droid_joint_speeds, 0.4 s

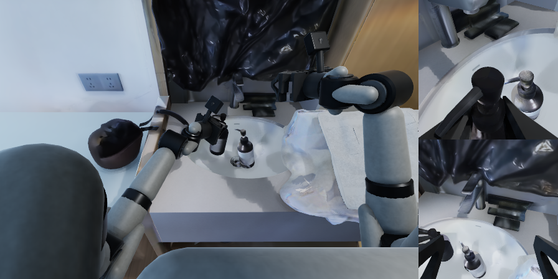R joints -3 19 7 -146 41 76 12, 563 -158 254, 87 25 -42, 27 -96 -1, 90. L joints -5 18 -20 -105 5 27 -25, 617 11 54, 66 -64 -39, -71 -70 -5, 29. Torso joints 648. Base. Camera 65 59 538, 70 0 -71, 0 -100 0

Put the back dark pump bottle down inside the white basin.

[0.00, 0.00, 0.00, 0.00, 0.00, 0.00, 0.00, 0.01, -0.05, -0.10, -0.15, 0.32, -0.22, -0.16, -0.03, 1.00, 0.000, 0.000, 0.000, 0.000]
